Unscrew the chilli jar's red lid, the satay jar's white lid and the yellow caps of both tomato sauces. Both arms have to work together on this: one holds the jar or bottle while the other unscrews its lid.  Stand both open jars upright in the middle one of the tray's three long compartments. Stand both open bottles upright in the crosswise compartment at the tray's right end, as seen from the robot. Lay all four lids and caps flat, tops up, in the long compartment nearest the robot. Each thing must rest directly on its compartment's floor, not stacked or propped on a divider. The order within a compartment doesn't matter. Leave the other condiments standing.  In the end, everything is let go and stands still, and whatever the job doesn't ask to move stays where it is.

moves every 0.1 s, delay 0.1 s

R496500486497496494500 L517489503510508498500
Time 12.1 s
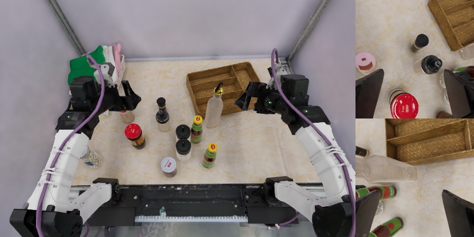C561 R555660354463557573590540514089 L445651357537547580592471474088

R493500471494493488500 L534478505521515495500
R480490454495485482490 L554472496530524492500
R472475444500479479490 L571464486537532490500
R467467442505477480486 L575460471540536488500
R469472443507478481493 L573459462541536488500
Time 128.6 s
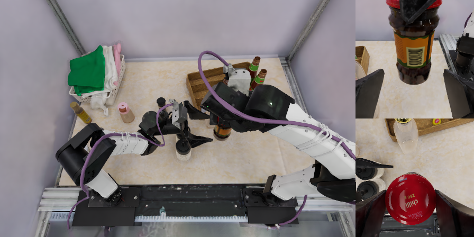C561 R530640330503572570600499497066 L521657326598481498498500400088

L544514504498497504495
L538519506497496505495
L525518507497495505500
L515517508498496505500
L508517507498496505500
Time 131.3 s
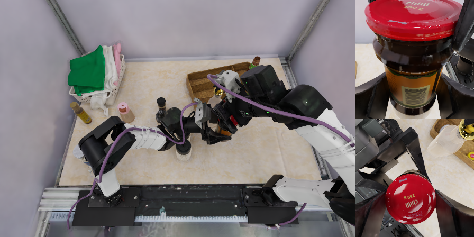C561 R529642328448576539560500580066 L537661326599485492492499400061

R487489478500437508490 L494493496500510498490
R488489482498449508490 L494486499502507496490
R490496481494460506490 L495469500506506490490
R492494479490475504490 L496458501508504487490
R494486479490486504490 L497454501509503486490
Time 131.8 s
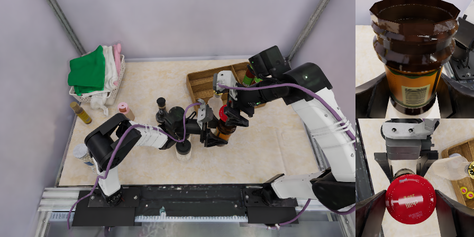C561 R529640330435576509511497599066 L536672325599495487486488402061

R493477480490493506490 L498453501510502485490
R491475480489495507490 L498453501510502485490
R490471492487504511490 L498453501510502485490
R488468505484511516490 L497453502510502485490
R495461527484525520490 L498454501510502485490
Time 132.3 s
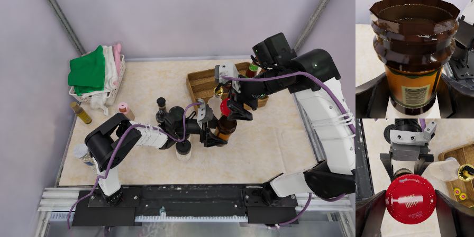C561 R528629332432573513515496599066 L536672325599495486486487402061

R501455544484535523490 L498456501511502486490
R506456557487541523490 L498460499511501487490
R509461564491544523490 L498467497510501489490
R510477566492544520490 L498474498508500491490
R512488568493545518490 L499481499506500493490
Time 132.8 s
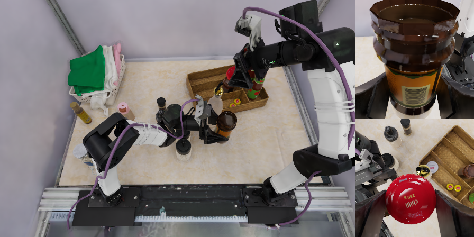C561 R534615353433561543558508581066 L536664326598488483482493402061

R510509569490541515490 L500491501503499496490
R508527571488538513490 L500498502
R505553565483530509490 L501502502
R503573557479523505490 L501504502
R501585545477516502490 L501504502
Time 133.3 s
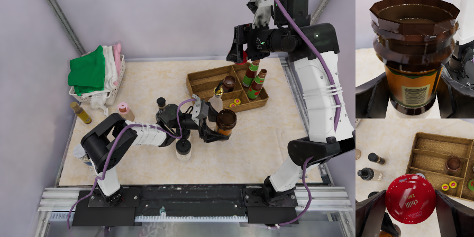C561 R540624378457562565590522538066 L536659325597483482482499402061

R500588536476512500490 L500504502
R500589525476508499490 L500504503
R500590518476506499490 L501504502
R501593510476505499490 L501504502
R502594505476505498490 L501504502
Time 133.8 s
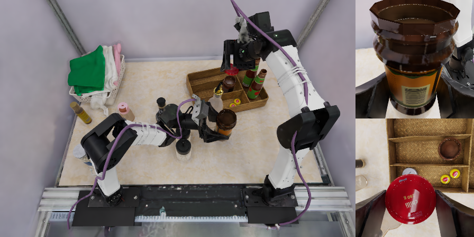C561 R542657389470581551595524517066 L536659325597483482482499402061

R501591501479504499490 L500504502
R500588499482502500490 L500504502
R499574491485500501490 L500504501
R498559486487499503490 L500504500
R496536487491498504490 L500504499
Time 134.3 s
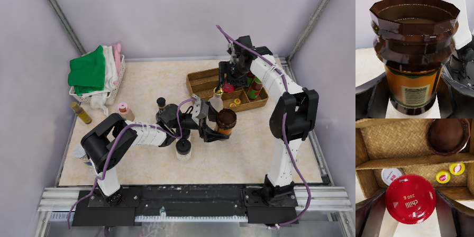C561 R544684389477590536597521508066 L536659326597483483483499402061

R495521490494498504490 L500504500
R494512493495498505490 L500504500
R495511492494498505490 L500503500
R495512490493498504490 L500503499
R495512489493498504490 L500502500
